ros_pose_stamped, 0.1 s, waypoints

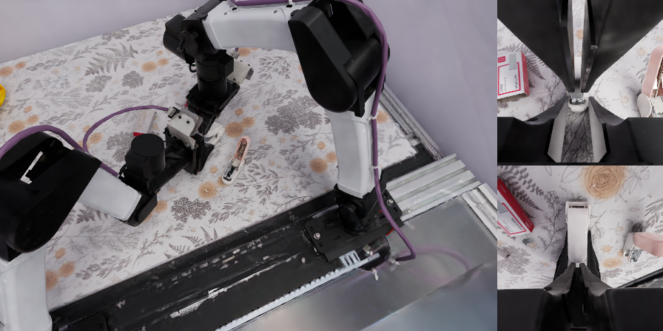R 308 -101 71, 1 4 -100, -84 -54 -3, 8. L 303 -91 18, 50 -83 -26, -86 -52 1, 27. Camera -124 -12 690, 43 -19 -88, -41 -91 0
right_pose: {position: {x: 0.3084, y: -0.1010, z: 0.0714}, orientation: {x: -0.877, y: 0.480, z: 0.003, w: 0.021}}
right_gripper: {position: 0.0077}
left_pose: {position: {x: 0.3029, y: -0.0910, z: 0.0179}, orientation: {x: 0.692, y: -0.388, z: 0.530, w: 0.301}}
left_gripper: {position: 0.0269}

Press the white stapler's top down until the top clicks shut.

right_pose: {position: {x: 0.3107, y: -0.1105, z: 0.0520}, orientation: {x: -0.871, y: 0.491, z: -0.007, w: -0.002}}
left_pose: {position: {x: 0.3026, y: -0.0914, z: 0.0179}, orientation: {x: 0.690, y: -0.389, z: 0.529, w: 0.304}}
left_gripper: {position: 0.0122}
